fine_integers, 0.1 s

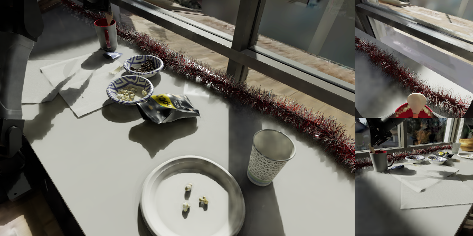R 512 386 145, 70 53 -49, 60 -80 0, 54. Camera 58 -543 476, 51 53 -67, 74 -67 3
51194,38617,14542,-23324,-7803,-13720,5391

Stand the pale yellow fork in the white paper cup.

50932,38385,17663,-22924,-7663,-14197,5430
